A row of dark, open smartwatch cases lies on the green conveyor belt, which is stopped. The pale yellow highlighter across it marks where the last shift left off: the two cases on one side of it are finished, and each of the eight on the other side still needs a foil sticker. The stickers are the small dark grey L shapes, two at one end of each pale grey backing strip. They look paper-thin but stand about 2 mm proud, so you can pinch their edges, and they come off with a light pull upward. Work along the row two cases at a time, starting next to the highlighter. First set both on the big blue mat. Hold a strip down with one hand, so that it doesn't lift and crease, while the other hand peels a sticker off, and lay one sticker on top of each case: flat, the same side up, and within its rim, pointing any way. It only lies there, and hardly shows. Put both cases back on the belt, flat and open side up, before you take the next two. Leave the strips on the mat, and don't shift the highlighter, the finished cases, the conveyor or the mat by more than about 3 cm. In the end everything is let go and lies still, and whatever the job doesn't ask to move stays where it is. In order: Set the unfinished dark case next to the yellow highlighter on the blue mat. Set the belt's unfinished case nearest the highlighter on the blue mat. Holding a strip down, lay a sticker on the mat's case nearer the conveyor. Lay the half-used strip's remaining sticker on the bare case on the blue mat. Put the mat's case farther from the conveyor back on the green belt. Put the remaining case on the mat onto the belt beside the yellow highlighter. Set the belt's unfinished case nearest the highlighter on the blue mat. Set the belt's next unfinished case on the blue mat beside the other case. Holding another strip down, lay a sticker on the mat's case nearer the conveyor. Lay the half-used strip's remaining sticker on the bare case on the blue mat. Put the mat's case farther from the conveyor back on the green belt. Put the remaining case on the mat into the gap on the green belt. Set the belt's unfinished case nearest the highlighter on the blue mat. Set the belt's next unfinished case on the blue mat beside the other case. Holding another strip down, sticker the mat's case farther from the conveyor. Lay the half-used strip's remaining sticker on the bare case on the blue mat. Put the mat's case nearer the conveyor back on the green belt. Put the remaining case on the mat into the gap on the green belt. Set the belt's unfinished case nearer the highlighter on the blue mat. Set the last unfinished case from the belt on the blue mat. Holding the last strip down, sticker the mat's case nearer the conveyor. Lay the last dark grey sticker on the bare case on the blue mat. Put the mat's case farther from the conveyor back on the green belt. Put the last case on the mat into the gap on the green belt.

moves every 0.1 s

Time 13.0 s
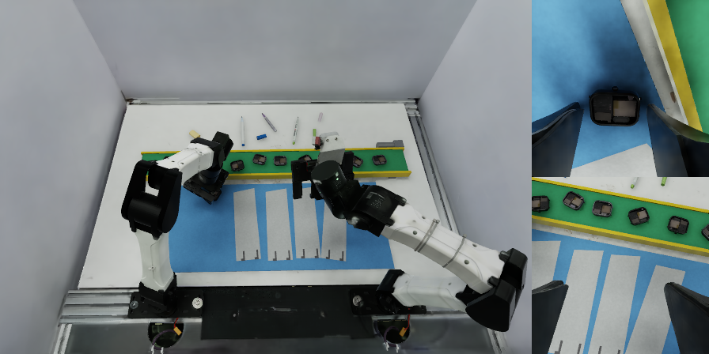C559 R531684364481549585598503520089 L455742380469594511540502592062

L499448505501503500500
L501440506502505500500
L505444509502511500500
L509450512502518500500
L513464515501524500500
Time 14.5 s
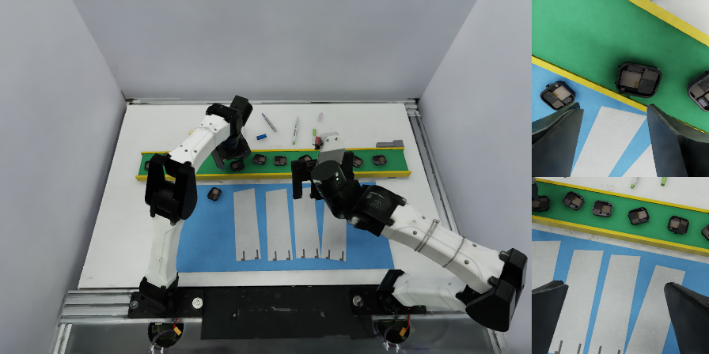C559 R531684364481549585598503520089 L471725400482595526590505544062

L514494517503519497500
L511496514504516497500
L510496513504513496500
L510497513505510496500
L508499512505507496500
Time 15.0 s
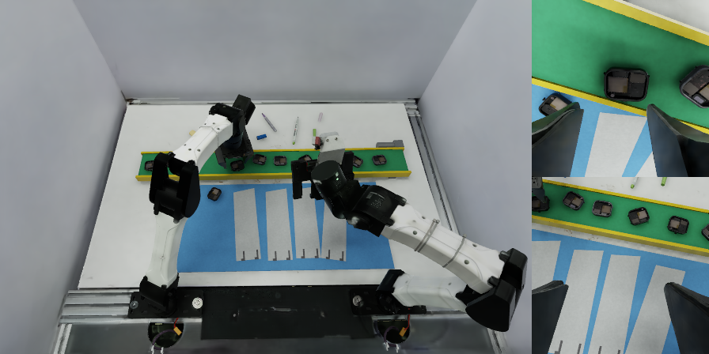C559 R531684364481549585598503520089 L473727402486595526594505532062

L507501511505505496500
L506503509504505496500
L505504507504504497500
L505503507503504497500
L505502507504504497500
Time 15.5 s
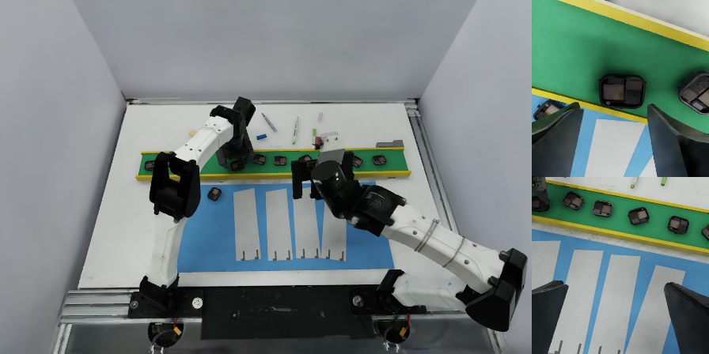C559 R531684364481549585598503520089 L473729402487595528595504532062

L505499507504504497500
L504498507504504497500
L504495507504504497500
L504494507504504497500
L504494506503504497500
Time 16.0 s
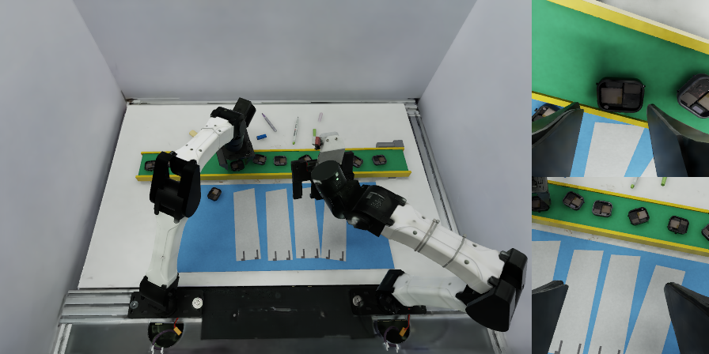C559 R531684364481549585598503520089 L474730403487595528595504531062

L504494506503504497500
L503494505503503498500
L502495504503502498500
L501494503
L500493502
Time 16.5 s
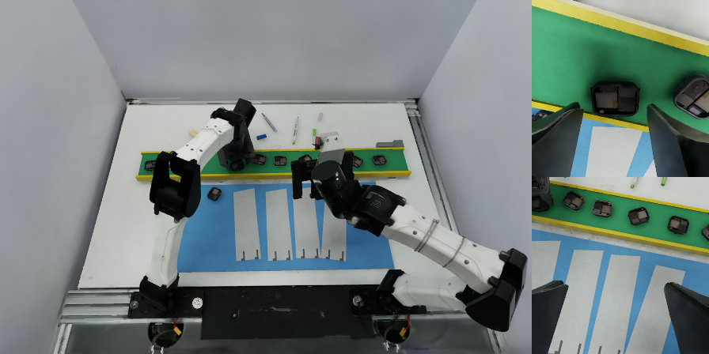C559 R531684364481549585598503520089 L475731403489595529596502528062

L500491502
L500491502
L500492501
L500492501
L500494501
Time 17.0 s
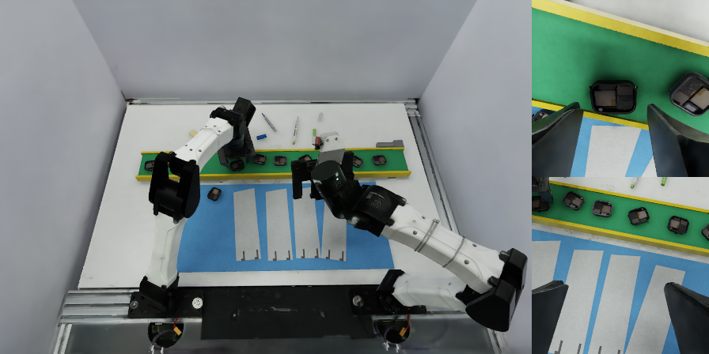C559 R531684364481549585598503520089 L475730404490595531596501528062

L500497500
hold
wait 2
L499505500
L499508500
L499514500
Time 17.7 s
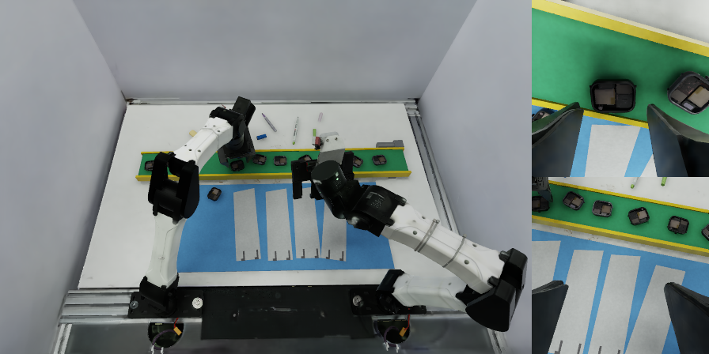C559 R531684364481549585598503520089 L475729404490594531596500528062

L499519499
L500520500
L500518501
L501512503
L501509503
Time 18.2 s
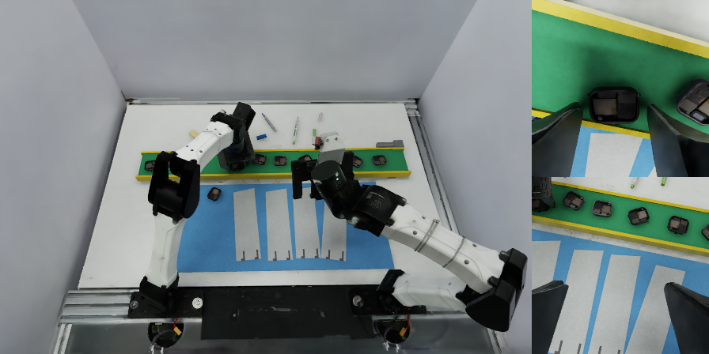C559 R531684364481549585598503520089 L475734404490595531596501528062

L501507502500500500494
L500507501499500500494
L500507500499500501489
L500507500499500501489
L500507500499500501489
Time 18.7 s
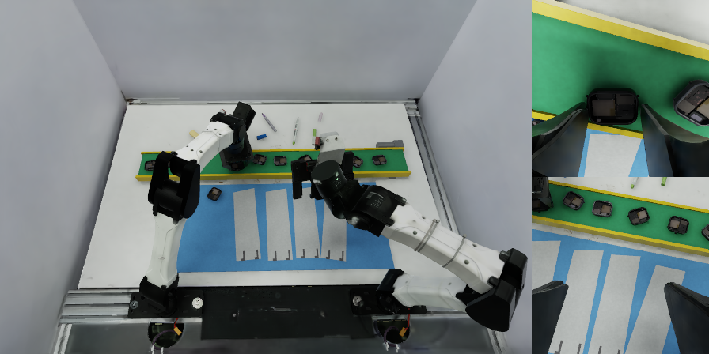C559 R531684364481549585598503520089 L475734404491594532596500528050

L499507500499500501489
L499506500499500501489
L499506500499500501489
L499506499499500501494
L499506499499500501494
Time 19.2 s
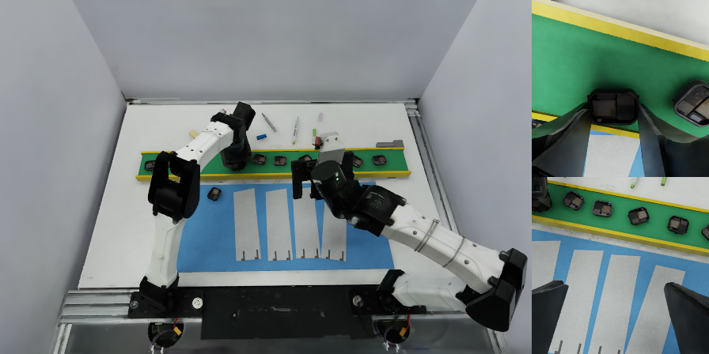C559 R531684364481549585598503520089 L475734404491594532596500528044

L499501499499500501494
L499495499499500501504
L499477499
L499458499
L498447494499505500500
L496444487499508500500
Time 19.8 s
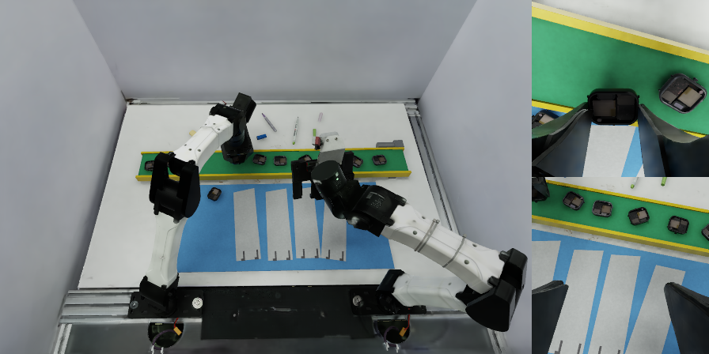C559 R531684364481549585598503520089 L476726406491594533596500527044

L493461473497516501500
L493466465498522501500
L495468462500527499500
L496472463502529498500
L500478469504531496500
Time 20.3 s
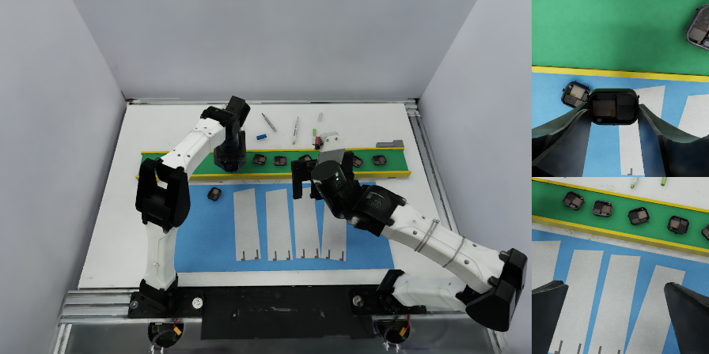C559 R531684364481549585598503520089 L472721395495596528600504506044

L503484470504532496500
L504486471504532496500
L505485472505532495500
L504485472505532495500
L504485471505533495500
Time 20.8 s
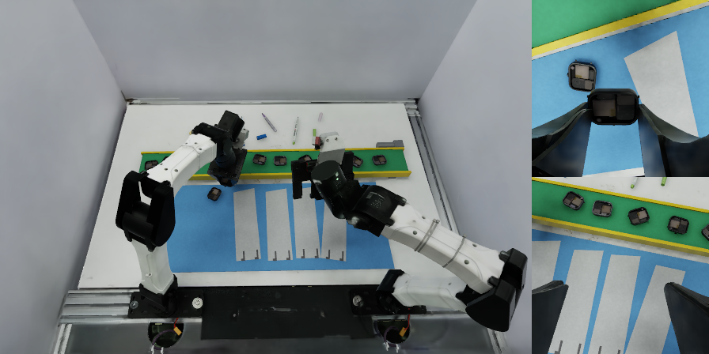C559 R531684364481549585598503520089 L470722381506596526595502469044

L504485471505533495500
L504487469504533495500
L504488468504533495500
L503489468503533495500
L503490467503533495500
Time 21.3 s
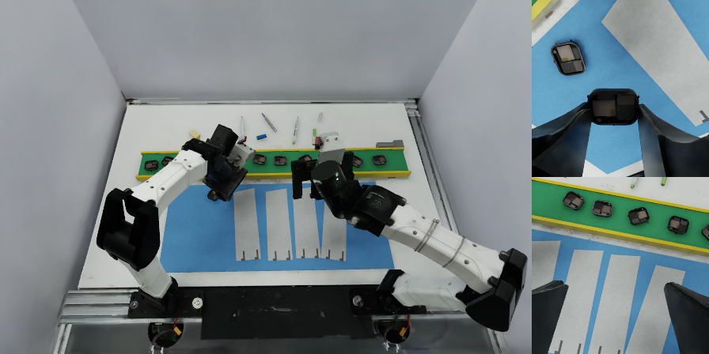C559 R531684364481549585598503520089 L468721368517596522578501438044

L503491467503533495500
L503492465502533495500
L503492464502533495500
L502493463501533495500
L500494460500533496500
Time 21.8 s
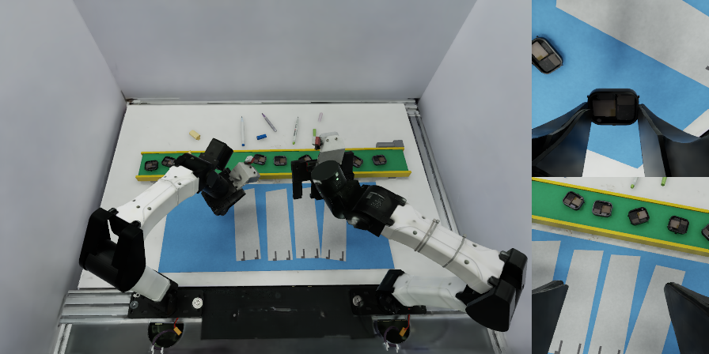C559 R531684364481549585598503520089 L467721357526595517551501414044

L499501458499533496500
L498508456498533497500
L498521459498529497500
L500528465498526497500
L502522476499519496500
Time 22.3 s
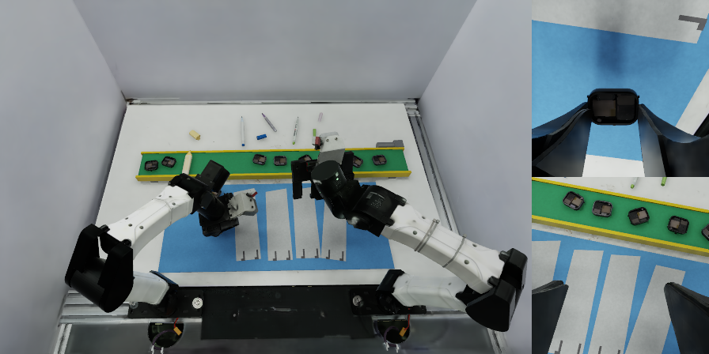C559 R531684364481549585598503520089 L464729343527596504521498402044

L506519488501513494500
L510516497502509493500
L510517498502506493500
L509514498501505494500
L509513498500504495500
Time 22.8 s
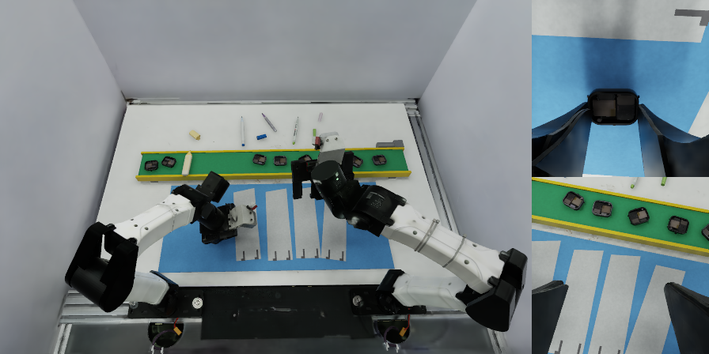C559 R531684364481549585598503520089 L464736342529596504514500401044

L509512497500503495500
L508511496499503495500
L507510495499503496500
L507508496499503496500
L507507496498502496500
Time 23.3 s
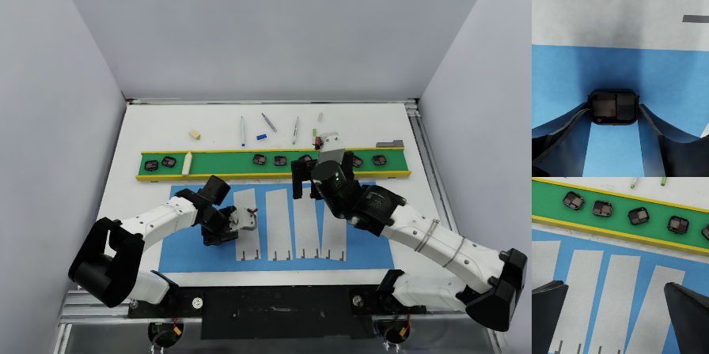C559 R531684364481549585598503520089 L464741342530595504513500401044

L507507495498502496500
L506506495498502496500
L506504494498502496500
L506502494498502496500
L506502494498502496500
L506502494498502496500
L506502494498502496500
L505502494498502496500
L505502494498502496500
L505502494498502496500
L505502494498502496500
L505502494498502496500
L505502494498502496500
L505502494498502496500
L505502494498502496500
L503500496498502496490
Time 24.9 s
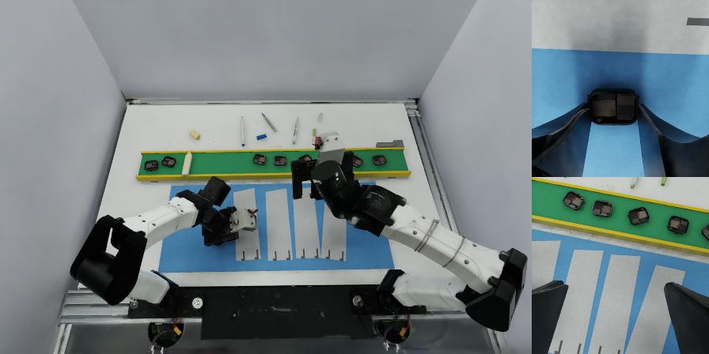C559 R531684364481549585598503520089 L464742342530595505513501401044

L500497499498502496490
L501497499498502496519
L501497498498502497519
L502497497498502497516
L502497497498501498500
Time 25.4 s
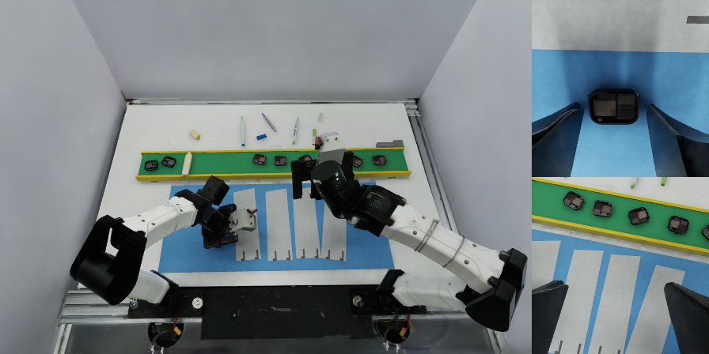C559 R531684364481549585598503520089 L464742343531595504511501401062

L502497497498501498500
L501498497498500498500
L501498497
L500494498
L500490498
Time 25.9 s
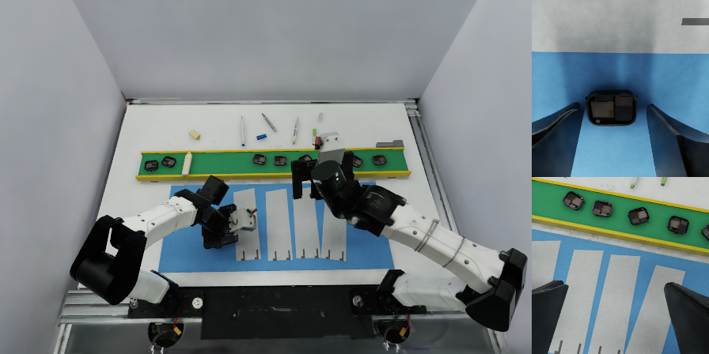C559 R531684364481549585598503520089 L465742342533594503511499401062

L500476499
L501462502
L503457504502498498500
L503461501502496498500
R499500500500499500500 L503475495500489497500
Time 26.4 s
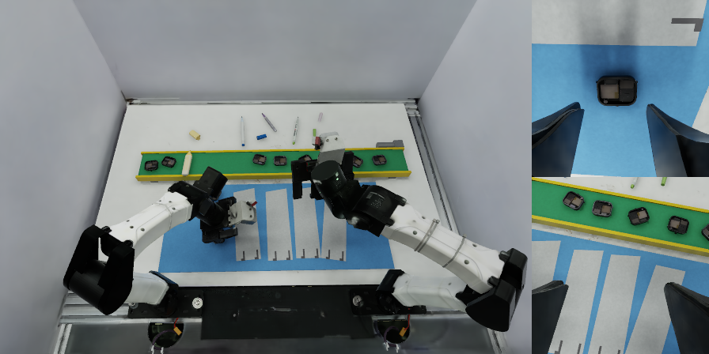C559 R531684364481549585598503520089 L466732343534594504511500401062

R497500500500498500500 L504484492499483497500
R490500500498493501500 L508488493500477495500
R483500500497488502500 L510491493501473494500
R474500501496481503493 L511495493502471493490
R468498503496476504493 L510497496503469494490
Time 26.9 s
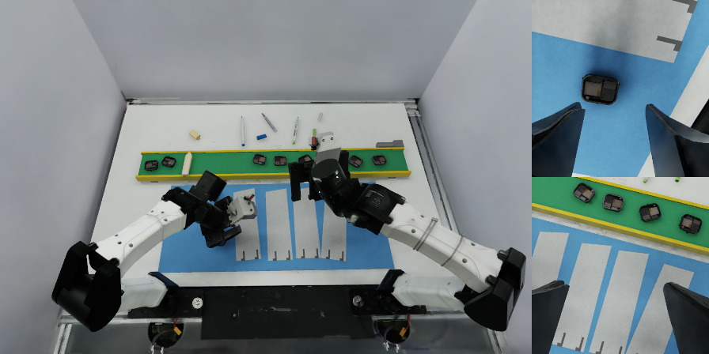C559 R528686364473553581596505529085 L468728339539592511534497406056

R462496503496473504477 L510498499505468494484
R458493502496471505481 L510497502506467494490
R455497501496470505468 L510498503507466494485
R455503501497469506480 L510497505508465494491
R457514501497470505468 L510499506509465494486
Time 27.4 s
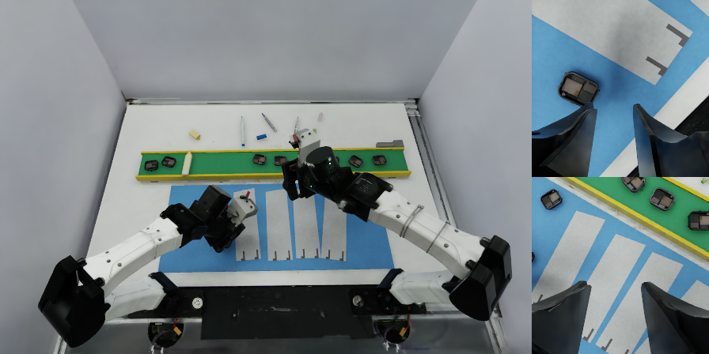C559 R516691364451559563583511554043 L472728335537589526562497421035

R458520501497470505481 L509500506510466494491
R466516500499476505487 L507499509509471495493
R468520499498477504481 L507499510510471495490
R468524498498476504482 L507499510511471494491
R472521499499479503487 L506500509510475495494
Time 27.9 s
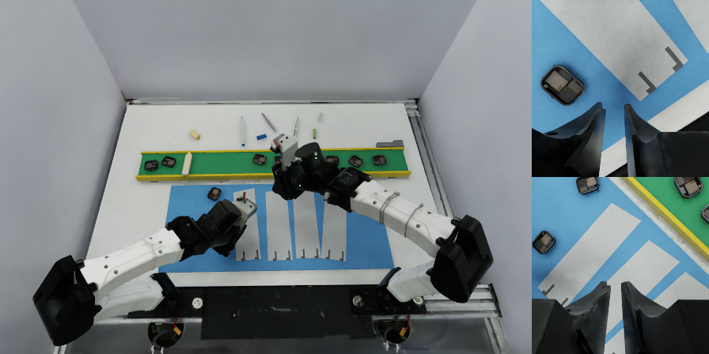C559 R505701364435562544566517573009 L475731333531587539580499440020

R471526498498478503490 L506499508511474495500
R470526495498477503491 L507495510512471495500
R474521496499480503500 L506495510512474495500
R473524495498479502500 L505496508511473496500
R470522495498477503500 L504496509512471496500
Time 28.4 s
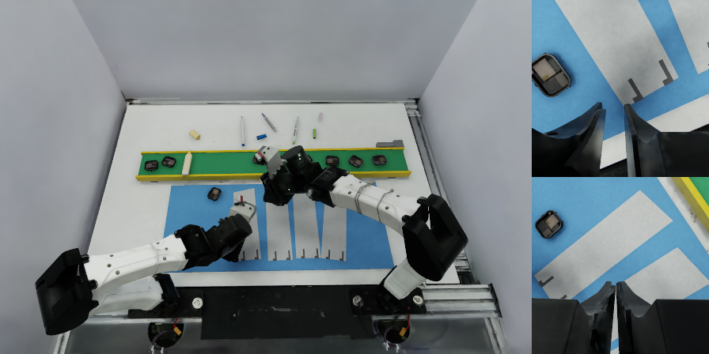C559 R498715363430566526551522583000 L478731331523583550591500459020

R471514496500479504500 L503495509511474497500
R468515496500478504500 L505493507512473497500
R466515494500477505500 L505488509513471496500
R468510496500479505500 L505486510513474496500
R469517493499479504500 L506487509514473497500
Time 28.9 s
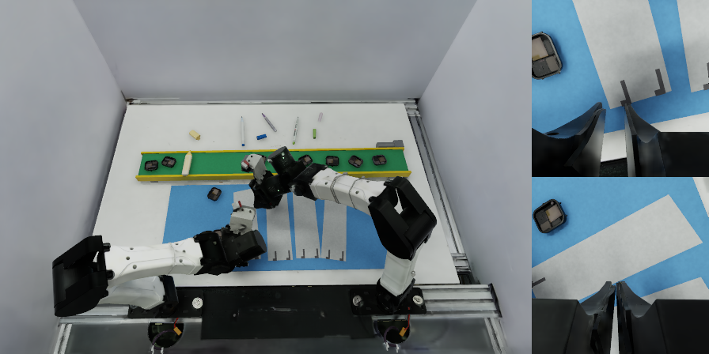C559 R490726363427568508534525591000 L480733329510581558598502482020

R470522490499478503500 L504488509515472498500
R475514490500482504500 L503488509514476498500
R482516484500486504500 L501492509513481498500
R488513480500489504500 L498494511512484497500
R489512479500491505500 L499496511512487498500
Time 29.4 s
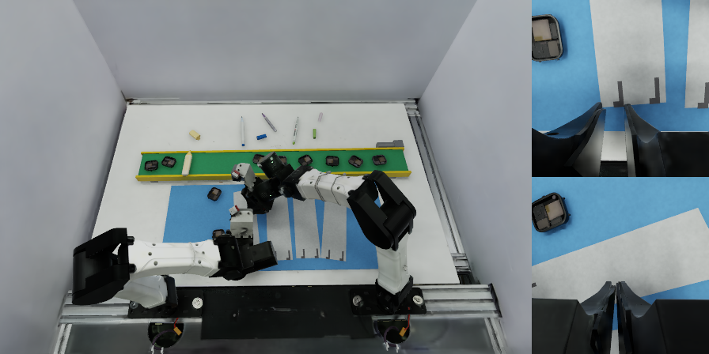C559 R485734360427568499522526594000 L481734328496578563600503502020

R492516478499492504500 L501496510511489499500
R493516481499493503500 L502496510511492499500
R494515485499495503500 L503495511511494498500
R494512487499495503500 L502496512510496498500
R495510488499496503500 L502496511510497499500
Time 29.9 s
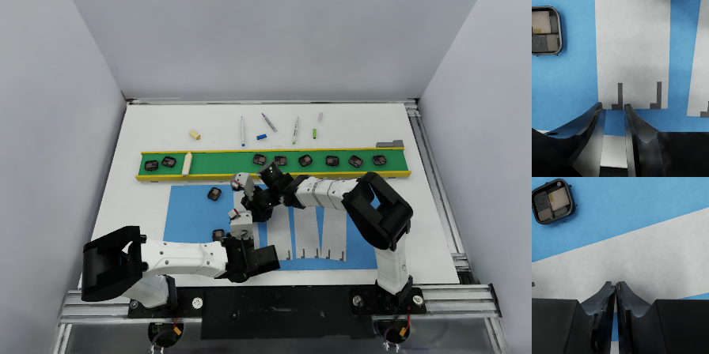C559 R485739357427568497519526595000 L482736328493577564600502508020

R495510489499496503500 L501498511510498499500
R495510489499496503500 L500500511510498500500
R495510489498496502500 L499500510510498500500
R496509490498496502500 L498501510509498500500
R497509490497496501500 L497500510509498500500
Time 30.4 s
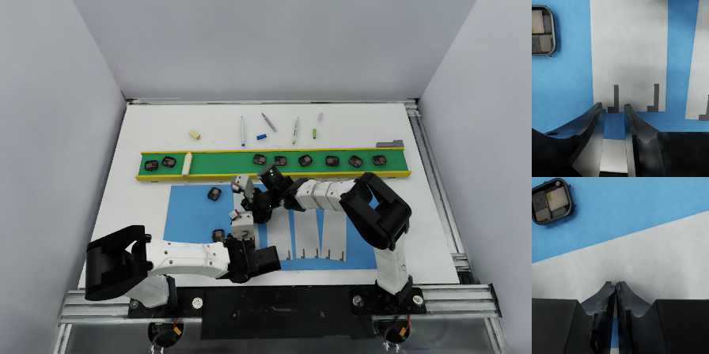C559 R484741356425566497518525595000 L483738328493577564600502509020

R498509489497496501500 L497498510509498500500
R498509489497497500500 L498496510509498500500
R499509489497497500500 L497496510509498501500
R499509489497497500500 L497496510509498501500
R499509489497497500500 L496496510509498501500
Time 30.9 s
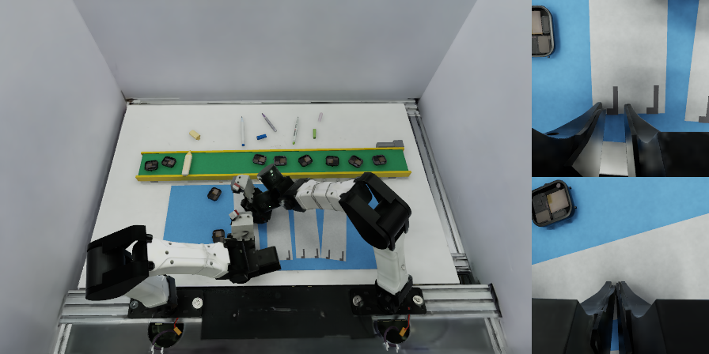C559 R484741356424565497518524595000 L483739329493576565600501509020

R499509489497497499500 L497495509508498501500
R500509489496497499500 L497496507507498501500
R501509490496498498500 L499496505505499500500
R502509490497498498500 L499497503503499500500
R503508491497499497500 L499498502
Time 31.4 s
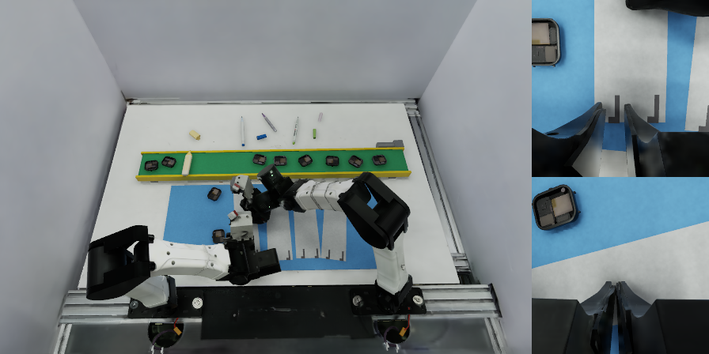C559 R482741356423564496516525596000 L482738330492571570599501510020

R504509491497499497500
R504509491497499496500
R505509492497499496500
R505509492497499496500
R505508492497499496500
R505508492497499496500
R505508492497499496500
R505509492497499496500 L501502499
R505508492497499496500 L501504499
R505508492497499496500 L502507499
R505509492497499496500 L502510500
R505508492497499496500 L502510500
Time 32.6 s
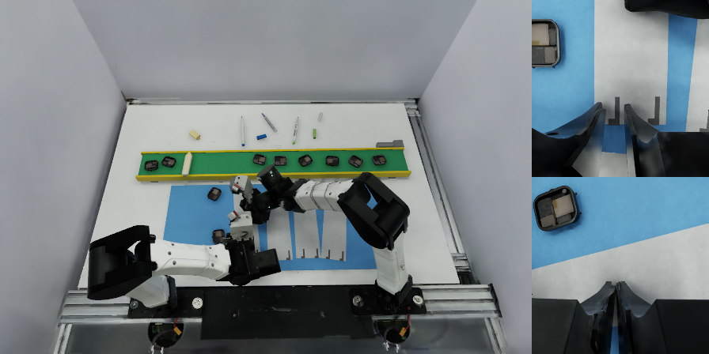C559 R482741356423563496515525596000 L482738331492571570599501511020

R505508492497499496500 L502510500
R505508492497499496500 L503509499
R505509492496499496500 L503507499
R505509492497499496500 L502506499
R505509492497499496500 L502504500
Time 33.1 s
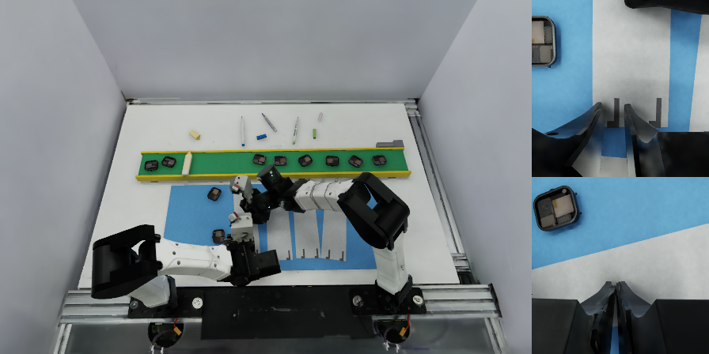C559 R482741356423563496515525596000 L482740331492571570599501511020

R505508492497499496500 L502503500
R505508492497499496500 L501503500
R505509492497499496500 L501503499
R505509492497499496500 L501503499
R505509492497499496500 L501502499
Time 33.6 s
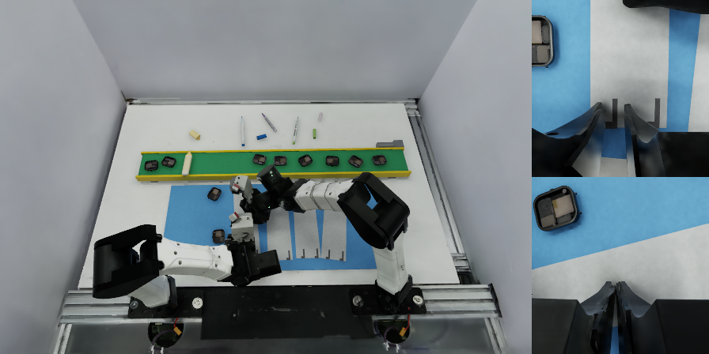C559 R482741356423563496515525596000 L482741331492571570599501511020

R505509492497499496500
R505508492497499496500
R505509492497499496500
R505508492497499496500
R505508492497499496500
R505508492497499496500 L500503499
R505509492497499496500 L500506499
R505508492497499496500 L500506499
R505509492497499496500 L500504500
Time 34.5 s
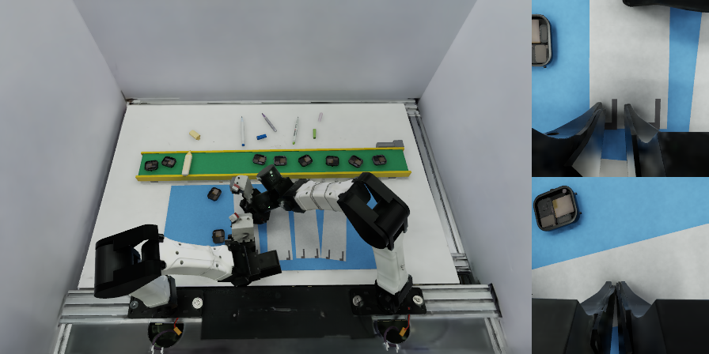C559 R482741356423563496515525596000 L483741331492571570599501511020

R505509492497499496500 L500504499500501500480
R505508492497499496500 L500504499500501500480
R505509492497499496500 L499504498499501501488
R505509492497499496500 L498504499
R505508492497499496500 L498504499
R505508492497499496500 L498504499
R505509492497499496500 L499502498
R505509492497499496500 L499500498
R505508492497499496500 L499496498
R505508492497499496500 L498493499
R505509492497499496500 L498488499
R505509492497499496500 L499483498
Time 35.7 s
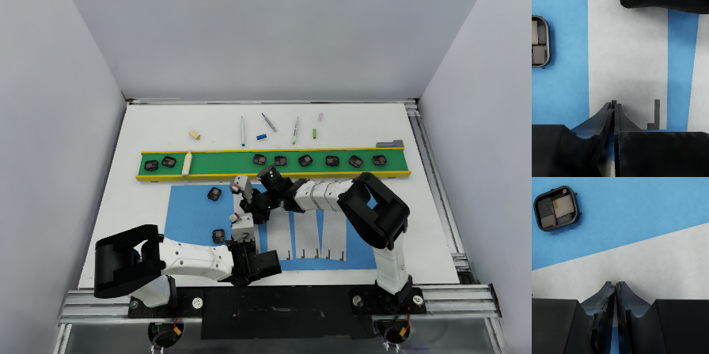C559 R482741356423563496515525596000 L483741331493570571599500511003

R505508492497499496500 L499468499
R505509492497499496500 L499454500
R505508492497499496500 L491449508500502500498
R505508492497499496500 L481451516500504500498
R505509492497499496500 L466467523500506502498
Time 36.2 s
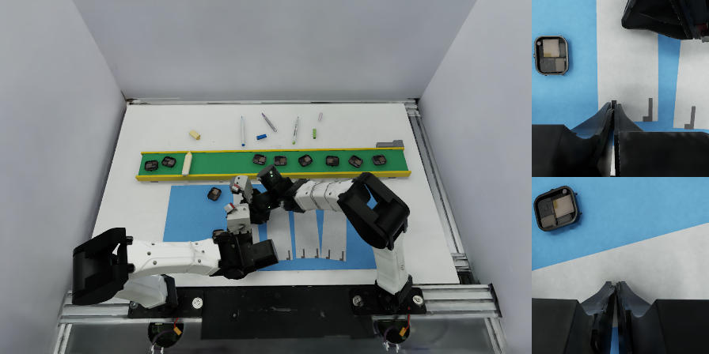C559 R482741356423563496515525596000 L480728334495571570599497510003

R505508492497499496500 L460480526499508503498
R505509492497499496500 L459492526499510505498
R505509492497499496500 L475496519499510504498
R506509492497499496500 L483495522500512501498
R505509492497499496500 L485495526501514500498
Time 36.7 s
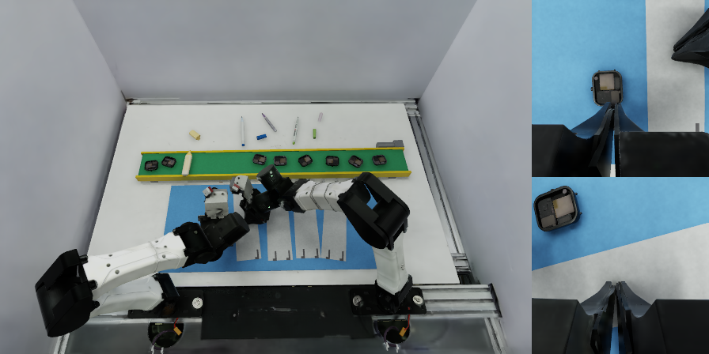C559 R482741356423563496515525596000 L466727341494572569600502506003

R506509492497499496500 L479496532501513499498
R505509492497499496500 L481495537503514498498
R505508492497499496500 L488496540503517497498
R505509492497499496500 L495496537504518497498
R505508492497499496500 L501494542505519497498
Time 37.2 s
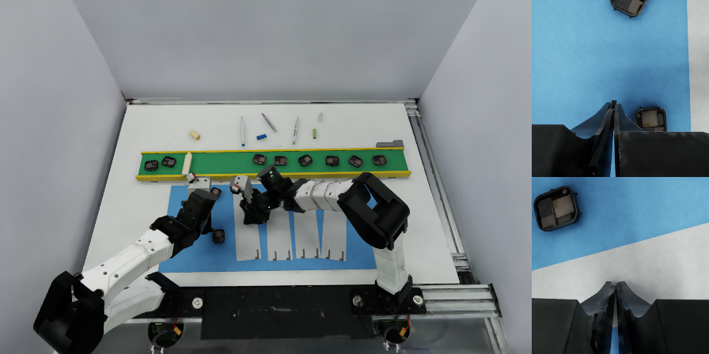C559 R482741356423563496515525596000 L452730353499575566600503499003

R506509492497499496500 L506492546505520497498
R505509492497499496500 L509490540506517497498
R505509492496499496500 L513484546507516496498
R506509492497499496500 L520474555510517494498
R505508492497499496500 L520471552511514494498
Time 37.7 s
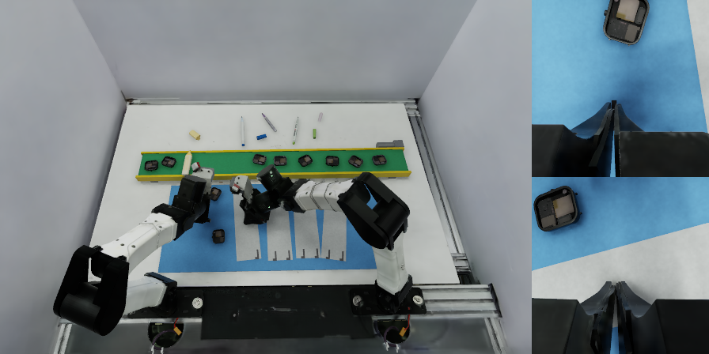C559 R482741356423563496515525596000 L451735363508579561599502484003

R505509492497499496500 L520473552511512494498
R506509492497499496500 L521474546511512495498
R505508492497499496500 L521475546510511495498
R505508492497499496500 L518479543510509496498
R505508492497499496500 L516481537510508496498
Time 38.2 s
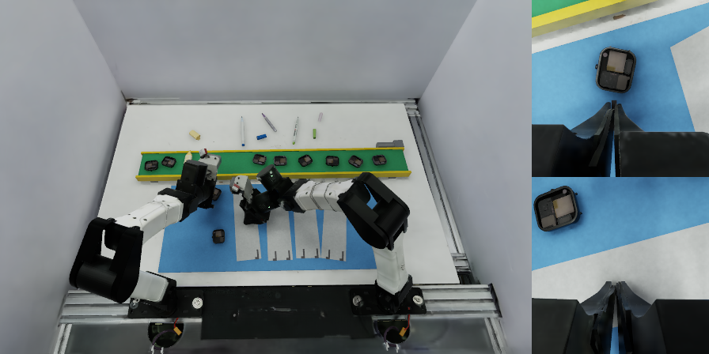C559 R482741356423563496515525596000 L455735373515578561597501476003

R505509492496499496500 L515483533509507496498
R505509492497499496500 L512481528509505496498
R505508492497499496500 L510481526509504496498
R506508492497499496500 L509482523510503496498
R506509492497499496500 L508485522509502496498
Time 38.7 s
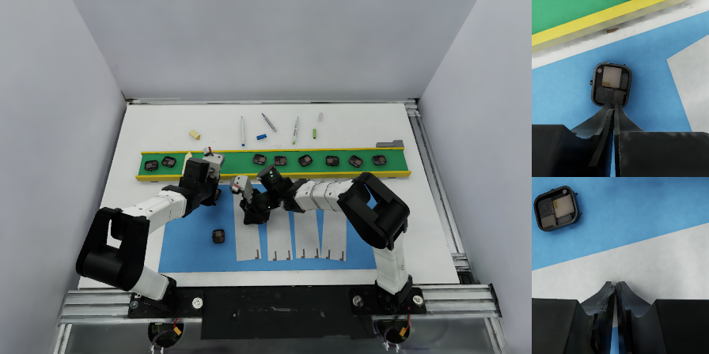C559 R482741356423563496515525596000 L457737377518577561596501471003

R505509492497499496500 L508487521509502496498
R506509492497499496500 L507487518508502496498
R506509492497499496500 L506488516508502496498
R506508492497499496500 L506489514507502497498
R505509492497499496500 L505490513506502497498
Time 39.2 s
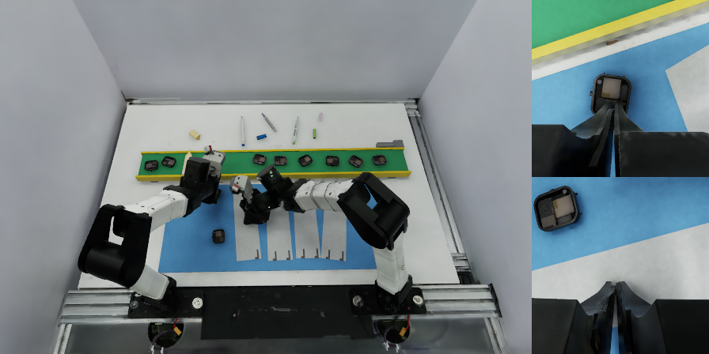C559 R482741356423563496515525596000 L457737379519575563596501471003

R505508492497499496500 L504491511505502497498
R506509492497499496500 L504490510505502497498
R506509492497499496500 L504489510505502497498
R506509492497499496500 L504489510505502497498
R505509492497499496500 L504489510505501497498
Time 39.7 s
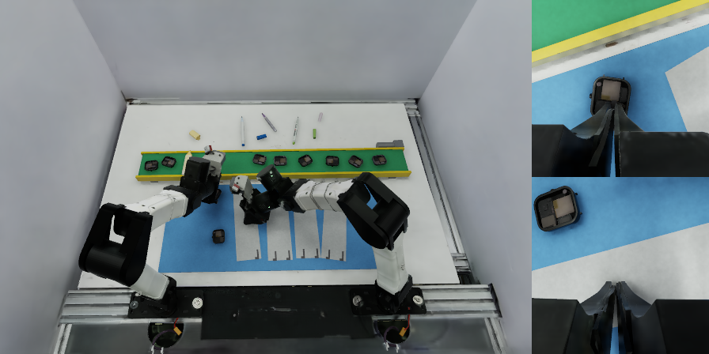C559 R482741356423563496515525596000 L457737380519575563596500471003

R505508492497499496500 L504490509505501498498
R506509492497499496500 L503491507504501498498
R506508492497499496500 L502493505503501499498
R506509492496499496500 L501494503
R506509492496499496500 L501495502
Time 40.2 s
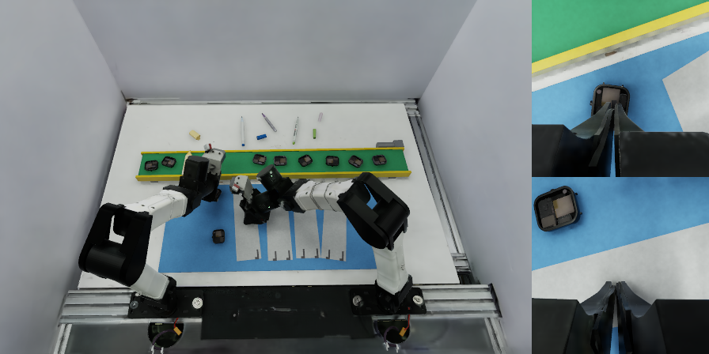C559 R482741356423563496515525596000 L458736381521573565595499470003

R505508492497499496500 L501496502
R505509492497499496500 L501496502
R506509492497499496500 L500496502
R505508492497499496500 L500496502
R506509492497499496500 L501496502
R506509492497499496500 L501496502
R506509492497499496500 L500497502
R505509492497499496500 L500497501
R505509492497499496500 L500498501
R506509492497499496500
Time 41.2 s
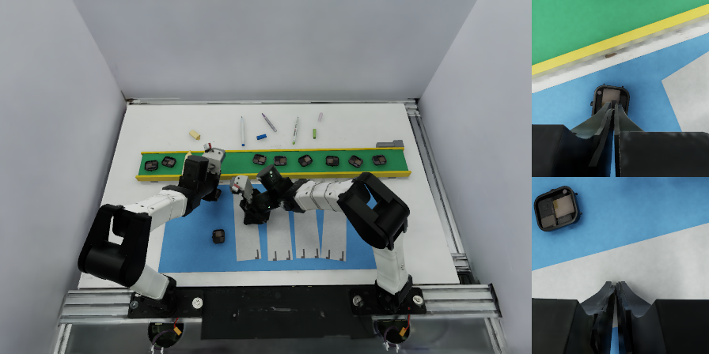C559 R482741356423563496515525596000 L458735382522572566595499470003

R506509492497499496500
R506509492497499496500
R506509492497499496500
R506508492497499496500
R506508492497499496500 L500503500
R506509492497499496500 L500505501
R506509492497499496500 L500507501
R506509492496499496500 L500510502
R506509492497499496500 L500512501
R506508492497499496500 L500514501
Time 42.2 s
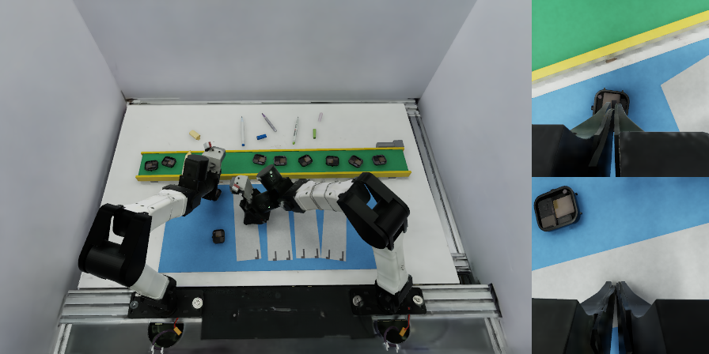C559 R482741356423563496515525596000 L459735383522571567595499470003

R506508492497499496500 L499515499
R506509492497499496500 L498514498
R506509492496499496500 L498513497
R506509492496499496500 L498513496497499501498
R506509492497499496500 L498513496497499501498
